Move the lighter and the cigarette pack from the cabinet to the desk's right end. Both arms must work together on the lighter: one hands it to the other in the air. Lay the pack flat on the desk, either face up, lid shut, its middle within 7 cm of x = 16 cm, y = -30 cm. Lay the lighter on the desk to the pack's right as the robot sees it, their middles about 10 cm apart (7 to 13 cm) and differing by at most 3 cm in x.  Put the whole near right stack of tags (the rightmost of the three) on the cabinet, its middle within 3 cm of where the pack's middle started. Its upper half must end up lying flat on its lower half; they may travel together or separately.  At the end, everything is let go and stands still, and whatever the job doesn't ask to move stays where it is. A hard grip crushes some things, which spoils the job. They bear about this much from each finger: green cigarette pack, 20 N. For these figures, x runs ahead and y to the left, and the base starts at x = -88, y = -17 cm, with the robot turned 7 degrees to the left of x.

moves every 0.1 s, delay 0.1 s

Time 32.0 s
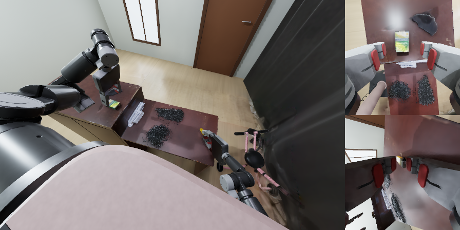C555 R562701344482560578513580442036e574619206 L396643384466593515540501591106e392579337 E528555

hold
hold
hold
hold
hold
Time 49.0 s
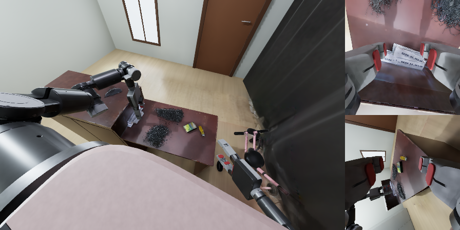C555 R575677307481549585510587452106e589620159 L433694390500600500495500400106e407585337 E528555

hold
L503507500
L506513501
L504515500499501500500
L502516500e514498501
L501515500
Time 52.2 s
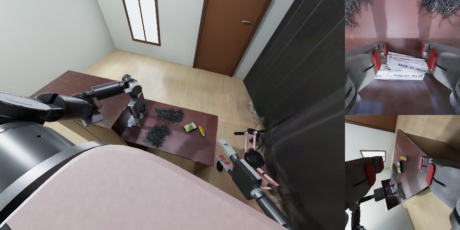C555 R575677307481549585510587452106e589620159 L436706380500600499472499404106e402594332 E528555

L495500503500497500500
L494500502500497500500
L495500498
L497500494
L499500491
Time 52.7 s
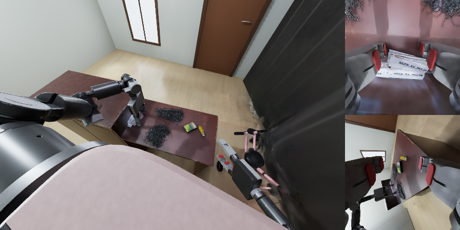C555 R575677307481549585510587452106e589620159 L435706380500600500476500403106e401594331 E528555

L499500489
L500500488
L500501488
L500501491
L500500494
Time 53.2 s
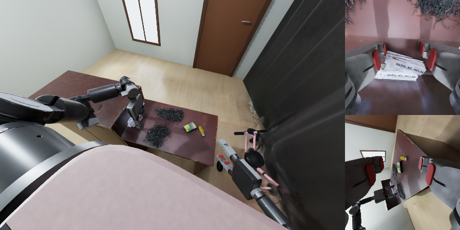C555 R575677307481549585510587452106e589620159 L435707374500600500476500403106e398596329 E528555

L502500502500498500500
L504500508
L500500511500496500500
L498500511500494500500
L496500510500490500500
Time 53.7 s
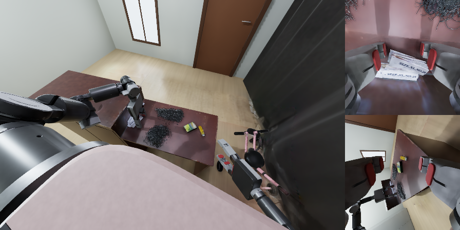C555 R575677307481549585510587452106e589620159 L434707378500600500482500402106e399596330 E528555

L495499510500487500500
L495499507500488500500
L496499505500490500500
L498500503500495500500
hold
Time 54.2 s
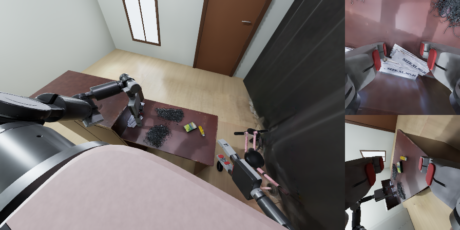C555 R575677307481549585510587452106e589620159 L432706381500600500501500400106e402594331 E528555

hold
hold
L497499500500502505500
L494499499499504510500
L496499498499503509500
L495499496500501508500
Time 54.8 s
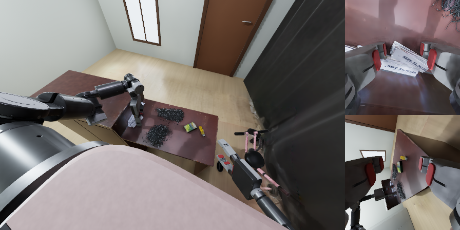C555 R575677307481549585510587452106e589620159 L430706381490599499498499400106e406594333 E528555

L497499494501500504500
L498500494
L502500494500496500500
L504500492500490500500
L508500494500487499500
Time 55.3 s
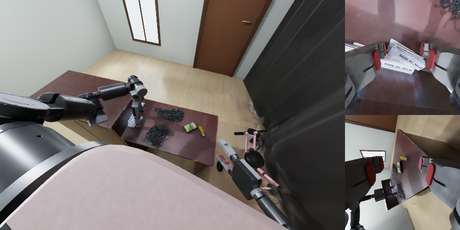C555 R575677307481549585510587452106e589620159 L430706378485599499505500400106e408595332 E528555

L511500495500485498500
L511500494500485496500
L511500494501487495500
L509501497501488496486
L508501500501489496486
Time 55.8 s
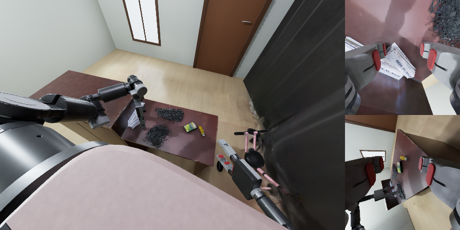C555 R575677307481549585510587452106e589620159 L436706375493600497531499405091e408598330 E528555

L508501499502490496489
L507501498502492496489
L505501496501493497488
L504501495501494498491
L505500492500496499505
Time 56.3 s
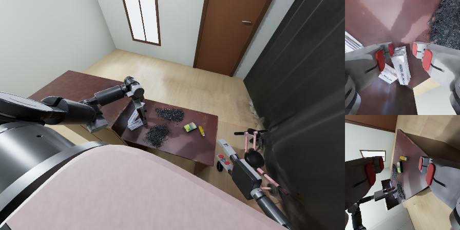C555 R575677307481549585510587452106e589620159 L440706374500600499545500411071e405601327 E528555

L505500490500496500500
L504500492
L502501493
L501500497
hold
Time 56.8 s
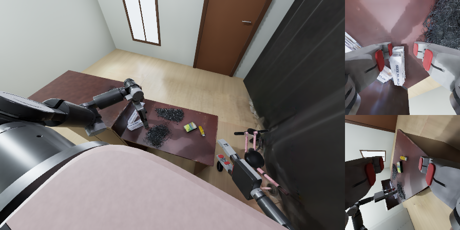C555 R575677307481549585510587452106e589620159 L441706370499600500549500413070e404603324 E528555

hold
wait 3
L499500504500497499500
L497501508500495499500
L493501506500497500500
L492500501
